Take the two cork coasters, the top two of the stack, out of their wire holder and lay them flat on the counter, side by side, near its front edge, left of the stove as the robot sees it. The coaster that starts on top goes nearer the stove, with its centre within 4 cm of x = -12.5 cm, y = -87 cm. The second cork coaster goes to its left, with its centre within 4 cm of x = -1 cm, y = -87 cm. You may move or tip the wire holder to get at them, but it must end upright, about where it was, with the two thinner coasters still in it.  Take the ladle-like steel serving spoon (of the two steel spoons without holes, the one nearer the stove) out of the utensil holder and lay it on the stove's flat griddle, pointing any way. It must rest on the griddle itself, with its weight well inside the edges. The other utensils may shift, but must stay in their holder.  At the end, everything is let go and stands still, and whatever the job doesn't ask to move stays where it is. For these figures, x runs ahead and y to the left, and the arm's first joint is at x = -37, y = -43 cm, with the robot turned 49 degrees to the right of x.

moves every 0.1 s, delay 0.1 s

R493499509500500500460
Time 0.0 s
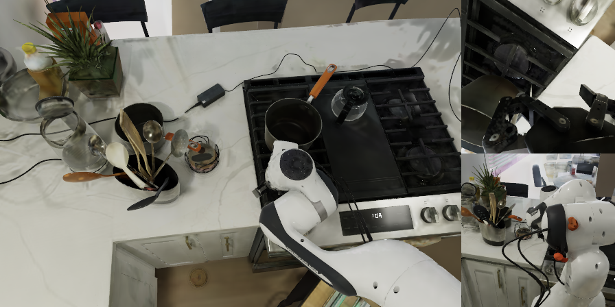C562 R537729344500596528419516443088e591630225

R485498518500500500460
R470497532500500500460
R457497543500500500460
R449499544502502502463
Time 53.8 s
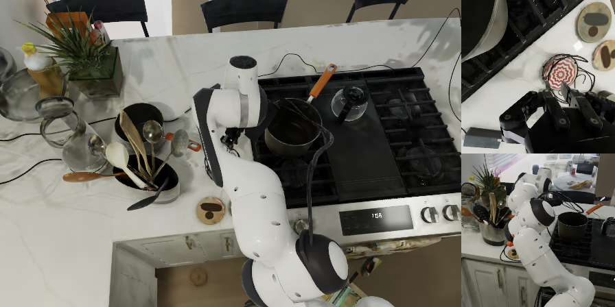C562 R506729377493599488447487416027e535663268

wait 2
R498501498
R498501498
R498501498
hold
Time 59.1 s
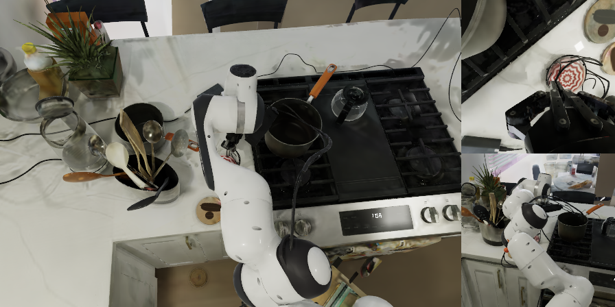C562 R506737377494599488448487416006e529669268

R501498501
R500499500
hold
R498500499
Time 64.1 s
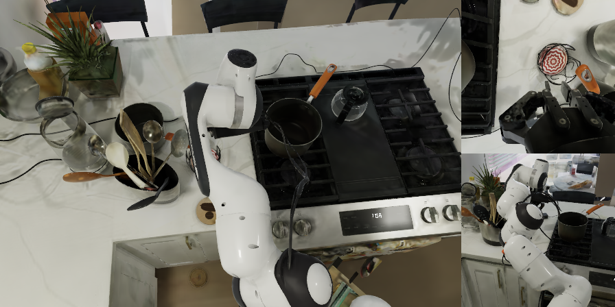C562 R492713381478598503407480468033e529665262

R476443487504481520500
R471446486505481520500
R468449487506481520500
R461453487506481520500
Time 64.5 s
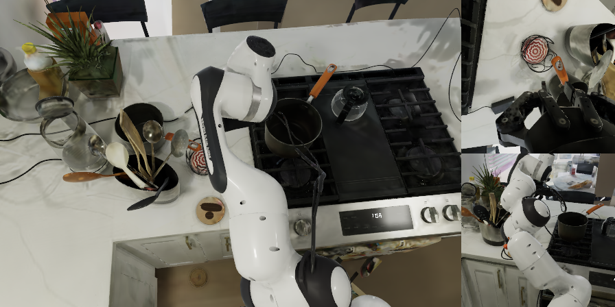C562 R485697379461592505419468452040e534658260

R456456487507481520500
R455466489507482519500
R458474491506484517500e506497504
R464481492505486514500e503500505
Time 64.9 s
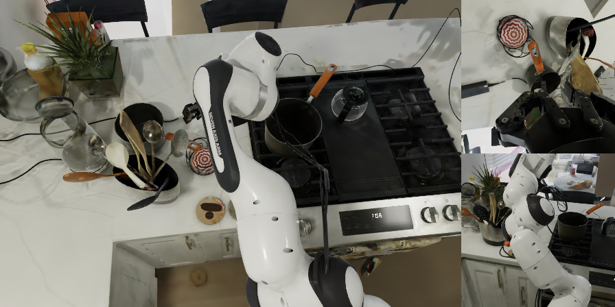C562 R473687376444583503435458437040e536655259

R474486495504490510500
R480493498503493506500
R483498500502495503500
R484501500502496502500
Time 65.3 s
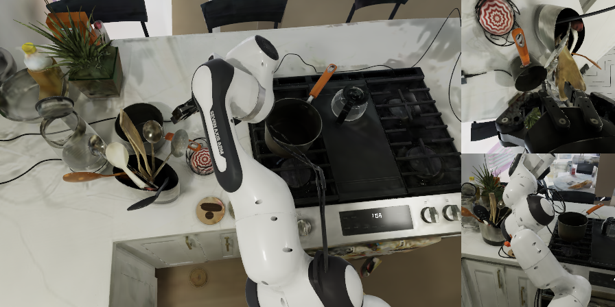C562 R466685374436577501444454431040e536655259

R486502501502497501500
R487502502502498501500
R488501502
R487500502
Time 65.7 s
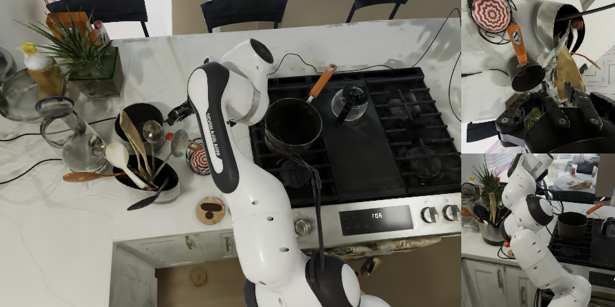C562 R463687374435576501445454430040e535656259

R487500501
R490499501
R492497501
R494496502
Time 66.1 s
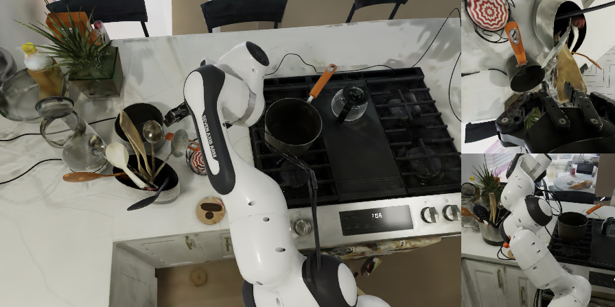C562 R460688374435576501446454430040e534657259

R495495502
R495495501
R496495501
R496495502
R498497502e499504505
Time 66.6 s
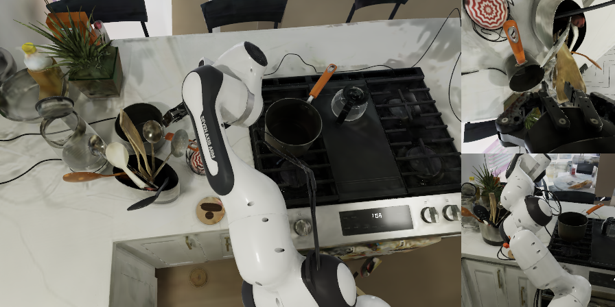C562 R459688374435576501446455429040e534657260

R500498502
hold
R502501499
R502501498
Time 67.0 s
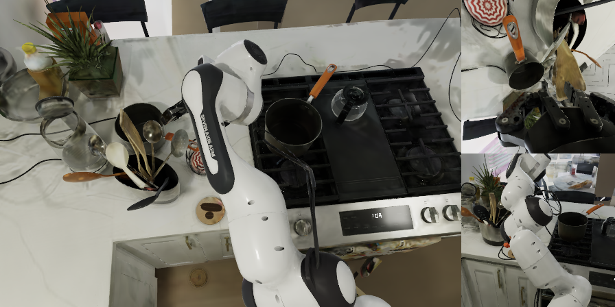C562 R459687375434575501447455428040e534657261

R502501497
R502500498
R502500498
hold
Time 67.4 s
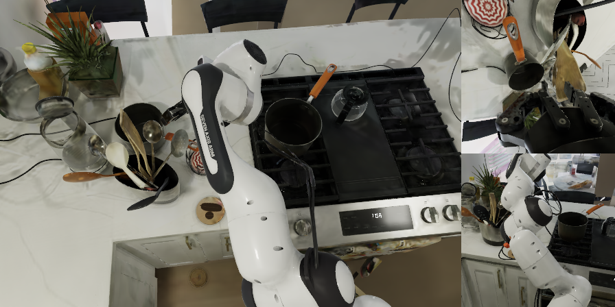C562 R459687375435576501447455428040e534658261

hold
hold
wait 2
R491509498502498500500
R482517497504497499500
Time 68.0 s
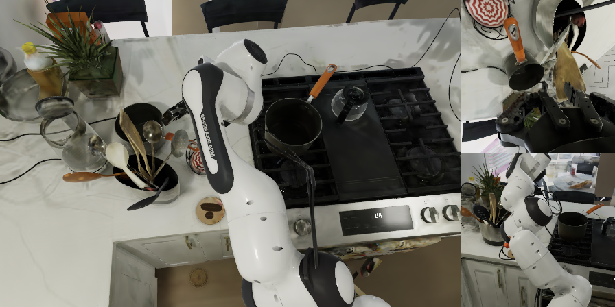C562 R459687375435576500447455428040e534658261

R476525497505497499500
R473528499505498499500
R475527502504500500500
R479524503
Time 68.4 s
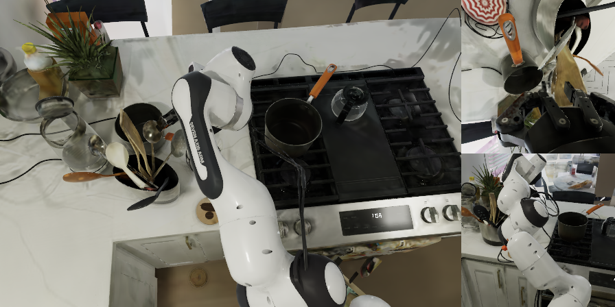C562 R453693373436577500449458425040e531661260

R484517505
R487512505
R491506505
R494502504
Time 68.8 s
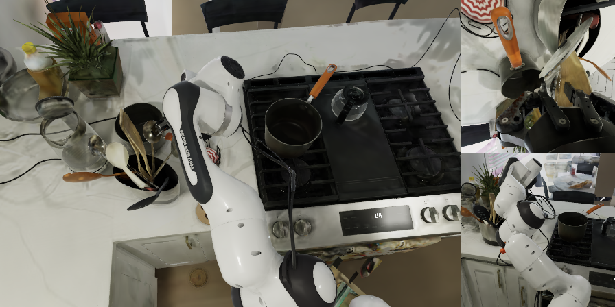C562 R449699373437578500449459424040e528664260

R496499504501502502460
R496498504501502502460
R496498504501502502463
R496498504501502502473
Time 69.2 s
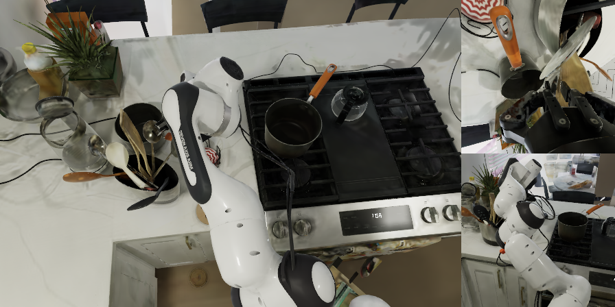C562 R449700373437578501449459424021e528664260

R496498503501501502483
R498499500500500501491
R499499499500500501492
R500499499499500501492
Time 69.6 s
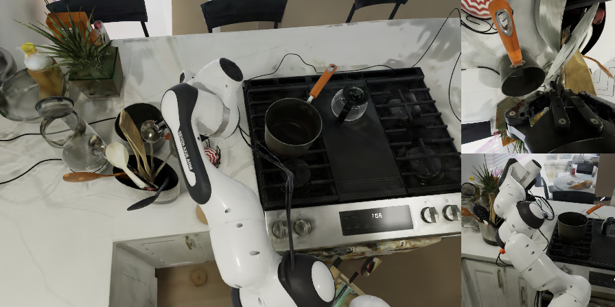C562 R448700374436577502449460424008e528664260

hold
R502499499
R502499499
R502499499
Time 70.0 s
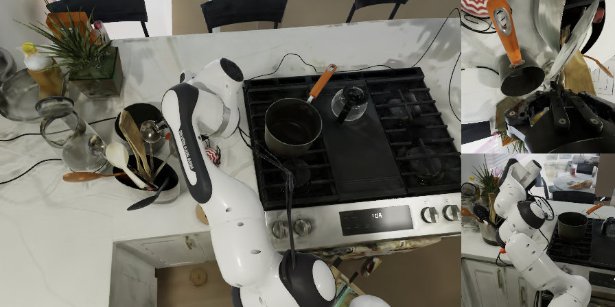C562 R447700374435576502449459424007e528664260

R502499499
R502499499
R502499499
R502499499
hold
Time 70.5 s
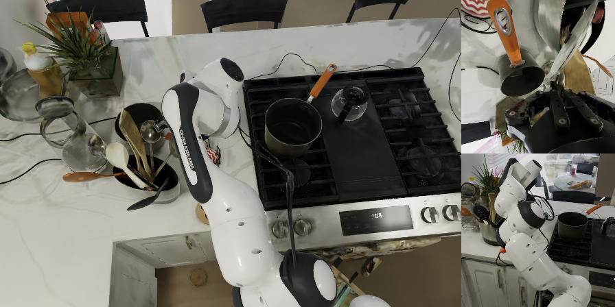C562 R447699374435576502449459424007e529663260

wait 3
R501493503
R501485506
R501476511
R501469514
R500465515502500499492
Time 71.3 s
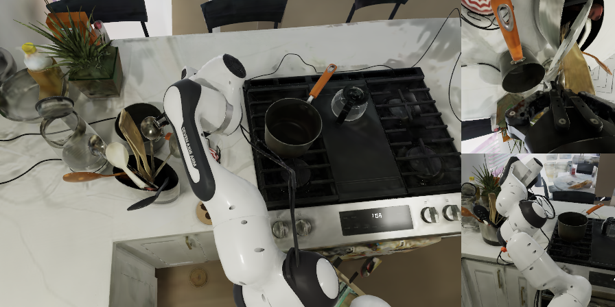C562 R449694377435576503449459424007e530663262

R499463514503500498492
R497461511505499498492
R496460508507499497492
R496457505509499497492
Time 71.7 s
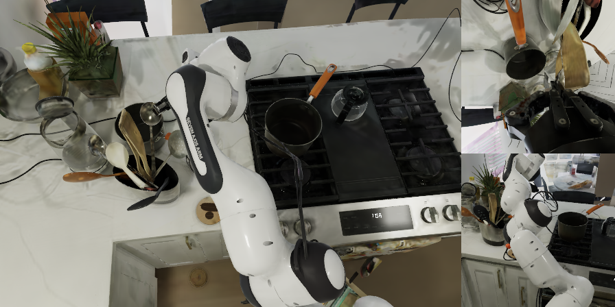C562 R450684381434575508449463422007e533663267

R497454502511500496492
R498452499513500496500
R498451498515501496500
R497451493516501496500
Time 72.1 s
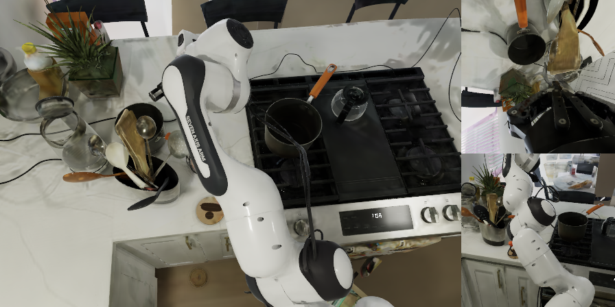C562 R450668382435574515450473418000e536661268

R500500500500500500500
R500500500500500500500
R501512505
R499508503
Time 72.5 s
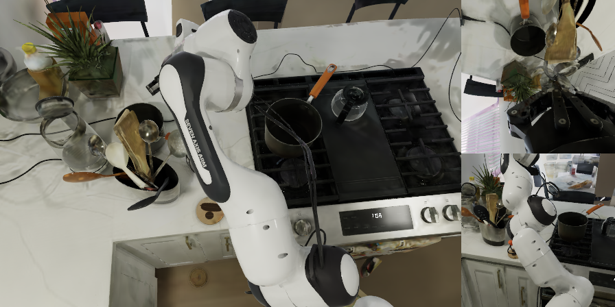C562 R452659381435573520449478417000e537658266

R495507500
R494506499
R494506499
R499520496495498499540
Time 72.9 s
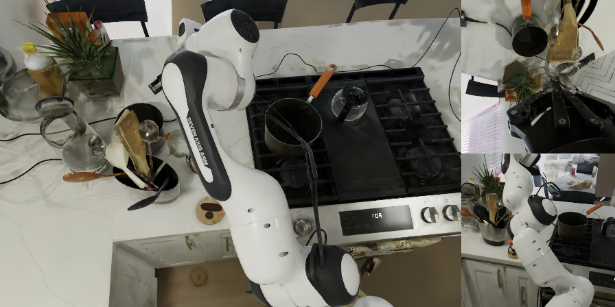C562 R453660382435573521449478417000e537658266

R504534493491496499540
R506537493490496499537
R508542493488496500527
R508544492487495501518
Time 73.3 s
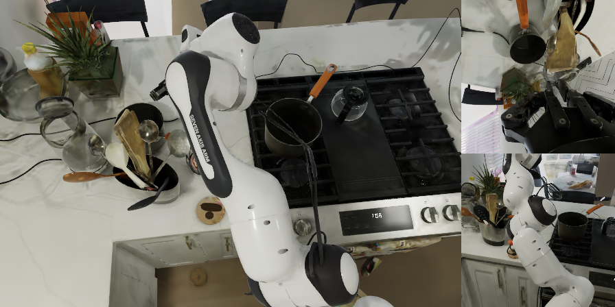C562 R454666380436575514450472418027e537659266

R507538492489495501508
R504536493490495501500
R502532494491496501500
R500529494492496501500
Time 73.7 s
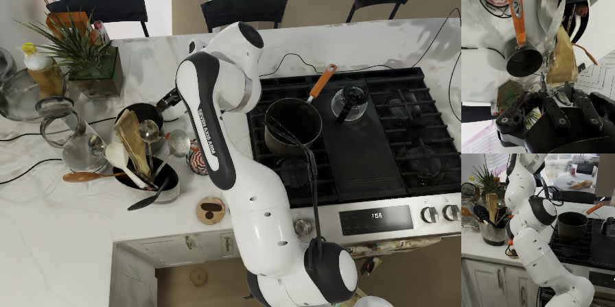C562 R456678378435576502453462420040e537660267

R499526495493497500500e493513508
R499519497495497500500e493513507
R498517499497498500500
R497516501
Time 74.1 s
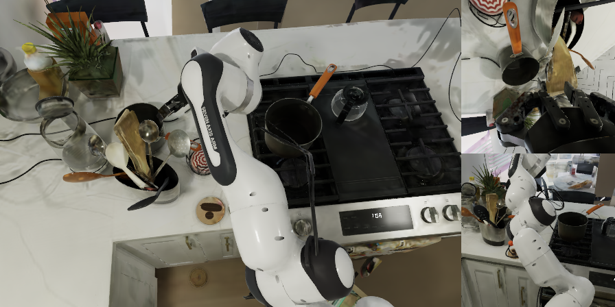C562 R456683376434575496455456422040e536661268

R497515501
R496515500
R496514500
R496514499
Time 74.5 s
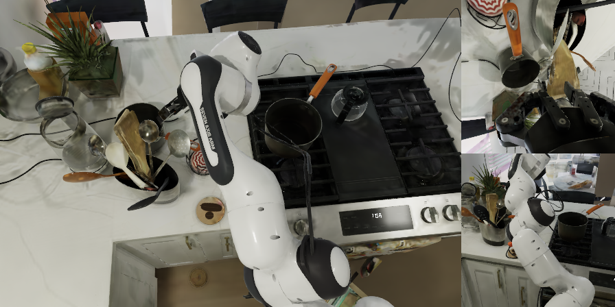C562 R455686376434575495455455422040e535662268

R496512500
R497509500e491509499
R498506502e492509500
R499506502
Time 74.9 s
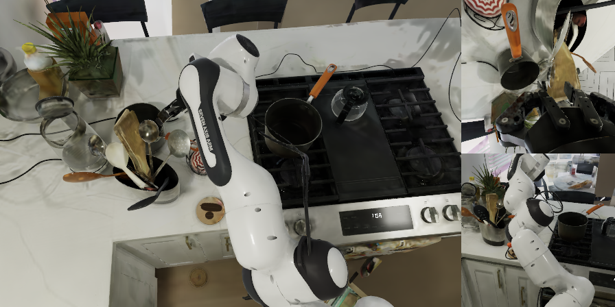C562 R454688376434575495456455422040e534663268

R500506501
R500506500
R500505499
R499504499
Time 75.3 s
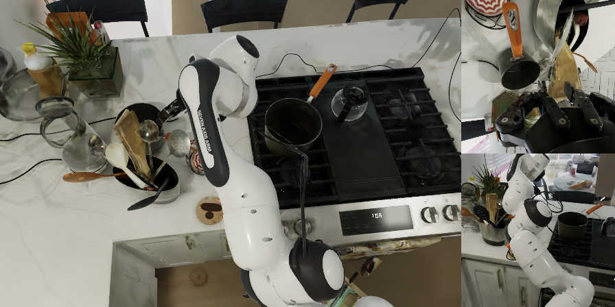C562 R454688376434575495456456422040e533664268

R499502500
R500501500
hold
hold
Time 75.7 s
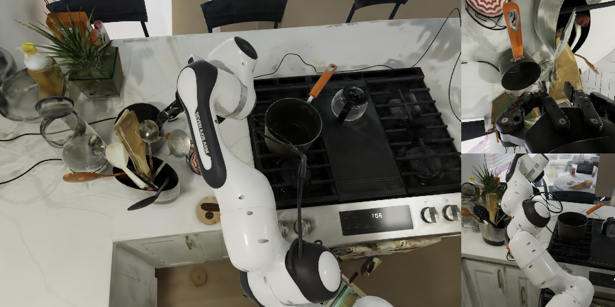C562 R454690376434575495456456422040e532665268

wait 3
R492507499
R484514498
R478521498
R474525499501500500500
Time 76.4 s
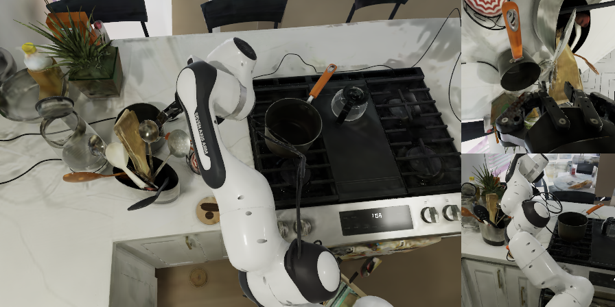C562 R453691375434575495456456422040e531666267

R475524501
R477521503
R481516505502502501500
R484511505502502501500
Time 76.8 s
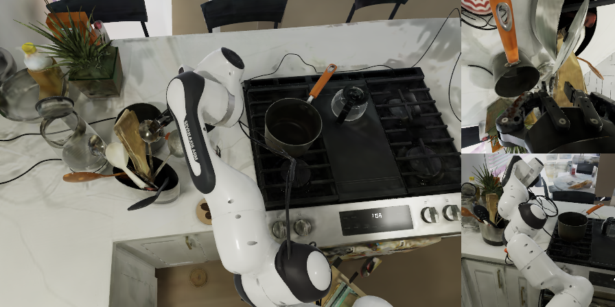C562 R446699374435576493456456422040e529669267

R489506506502502501500
R492502506
R493500506502502501460
R494499506502502501460
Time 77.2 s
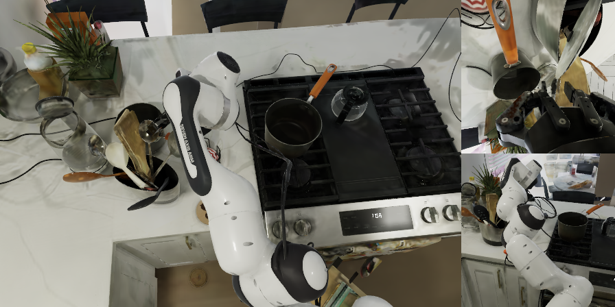C562 R445701374435576494456456422038e528670267

R494499504501501501463
R496499502501500501473
R498499501500500500484
R499499501500500500491
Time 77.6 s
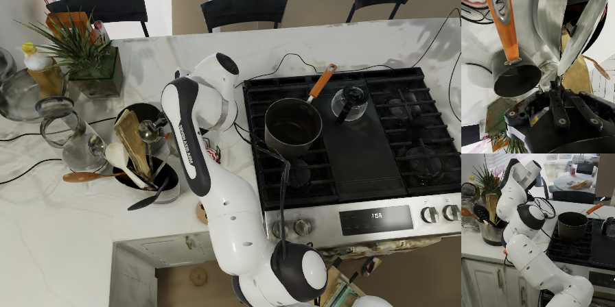C562 R444701375434575496456457421009e528670267

R499499501500500500491
R499499501500500500491
hold
hold
hold
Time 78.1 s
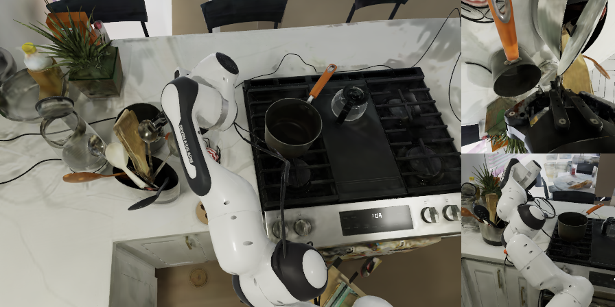C562 R443700376434575496456457421009e528670267

hold
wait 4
R501492503
R502484506
R502475508503500500491
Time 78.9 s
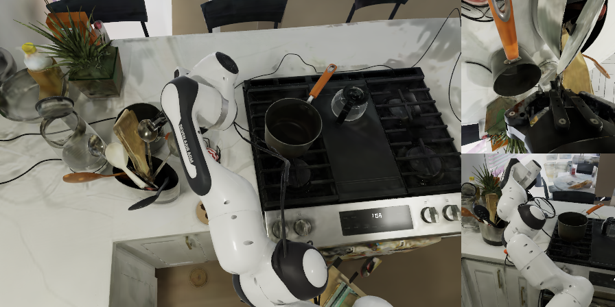C562 R443699376434575496456457421009e529670268

R503469509505500499491
R502465507506500499491
R503462507507500499491
R504458506509500498491
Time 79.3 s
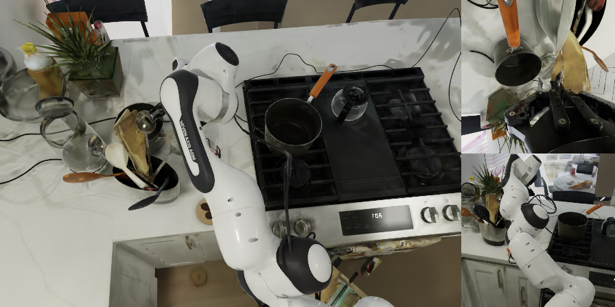C562 R443692379434575500456461419009e531670271

R505455505510500498491
R506451504511500498491
R506449503512500498491
R506447501513501498491
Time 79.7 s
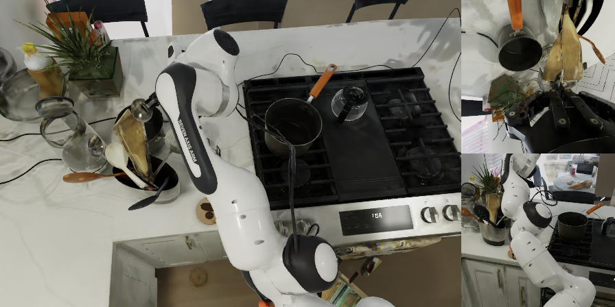C562 R443678381434574508456470415009e533668272

R506446500514501497491
R506445495514501497491
R506444492515501497491
R506443485515501497491
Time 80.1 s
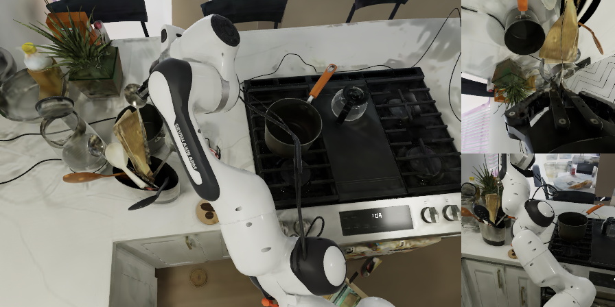C562 R443662381434573519456483412009e536665272

R506443479515501497491
R505460482510500497491
R506478488506500498491
R507494497502500498491e496498491
